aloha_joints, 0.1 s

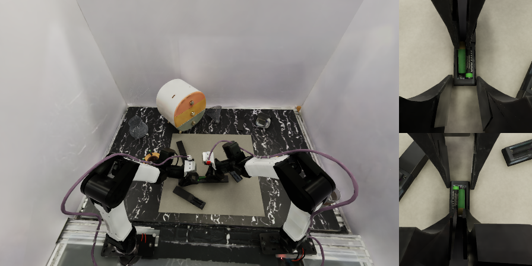R joints 32 105 49 8 -47 -39, 275 -7 41, -1 86 -51, 100 1 0, 9. L joints -24 107 39 20 56 42, 271 45 22, 1 -91 -42, -100 -1 -1, 34. Camera -81 8 817, 62 2 -78, -1 -100 -3
[-0.424, 1.865, 0.683, 0.356, 0.978, 0.735, 0.38, 0.558, 1.839, 0.851, 0.144, -0.828, -0.686, 0.10]

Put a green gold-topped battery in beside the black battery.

[-0.424, 1.865, 0.683, 0.356, 0.978, 0.735, 0.20, 0.560, 1.843, 0.859, 0.136, -0.820, -0.688, 0.24]
